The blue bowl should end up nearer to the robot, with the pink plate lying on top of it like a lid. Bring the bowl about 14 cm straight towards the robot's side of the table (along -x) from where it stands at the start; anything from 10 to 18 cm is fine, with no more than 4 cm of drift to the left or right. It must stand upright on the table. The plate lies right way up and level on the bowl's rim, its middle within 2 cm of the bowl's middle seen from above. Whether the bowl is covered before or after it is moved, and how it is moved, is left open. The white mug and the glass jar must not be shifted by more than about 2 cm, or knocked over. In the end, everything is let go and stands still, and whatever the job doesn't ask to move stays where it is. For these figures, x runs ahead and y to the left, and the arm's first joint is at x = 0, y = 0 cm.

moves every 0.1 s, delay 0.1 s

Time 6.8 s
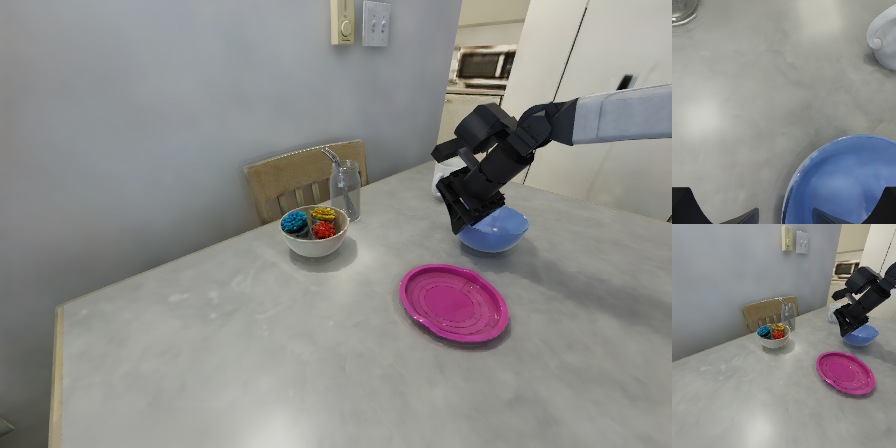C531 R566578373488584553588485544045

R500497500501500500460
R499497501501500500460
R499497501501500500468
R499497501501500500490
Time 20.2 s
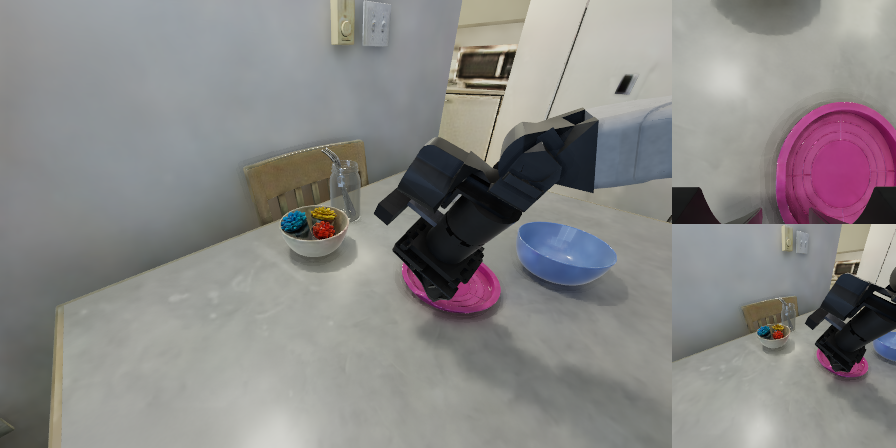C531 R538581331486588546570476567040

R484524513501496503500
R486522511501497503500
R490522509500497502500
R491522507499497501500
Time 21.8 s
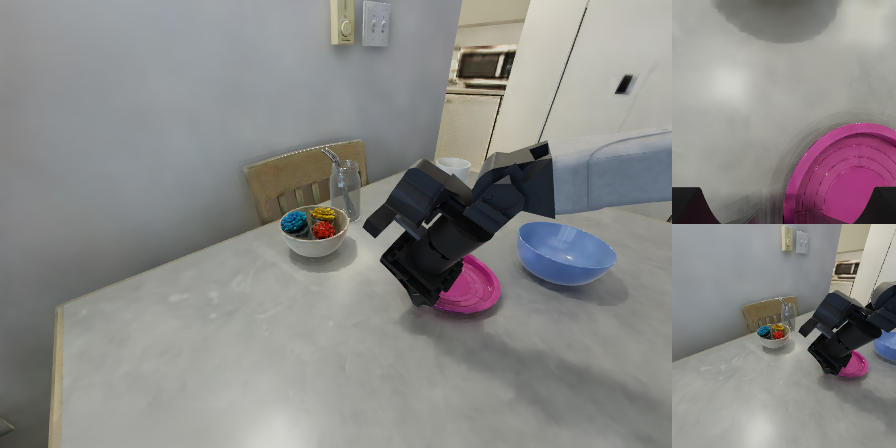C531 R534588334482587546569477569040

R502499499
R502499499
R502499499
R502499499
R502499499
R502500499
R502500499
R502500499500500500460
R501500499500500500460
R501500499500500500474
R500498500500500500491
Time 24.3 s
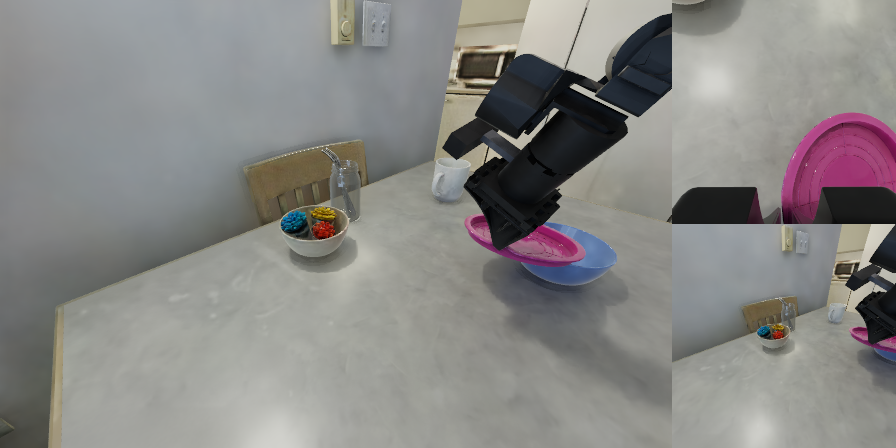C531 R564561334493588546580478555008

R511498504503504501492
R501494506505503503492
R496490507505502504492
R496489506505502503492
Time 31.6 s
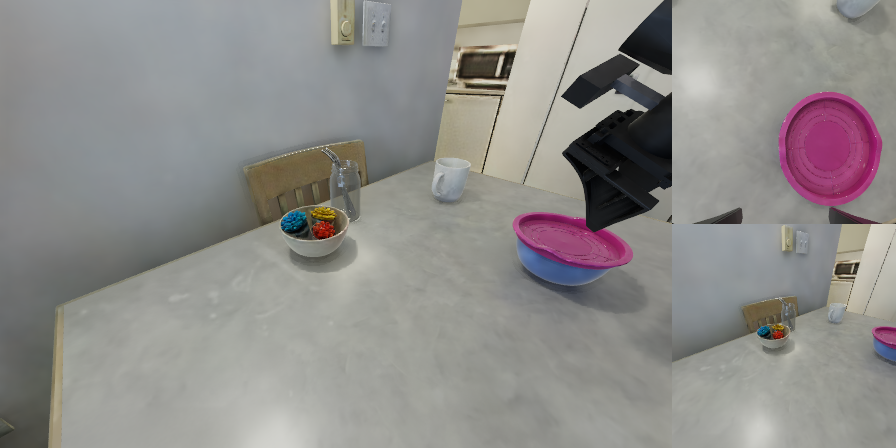C531 R589546330493587550583478550074

R500502500
R500502500
R500502500
R500502500
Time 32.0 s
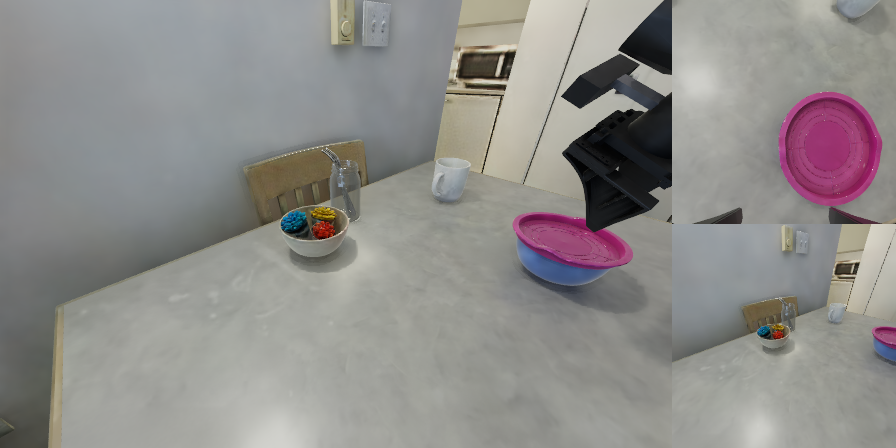C531 R589546330493587550583478550074

R500502500
R500502500
R500502500
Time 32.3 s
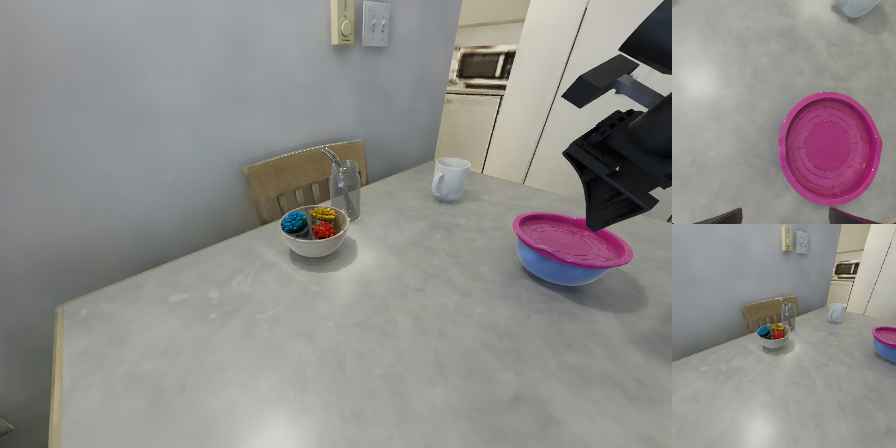C531 R589546330493587550583478550074

R500502500
R500502500
R499502500
R499502499
R499502500
done
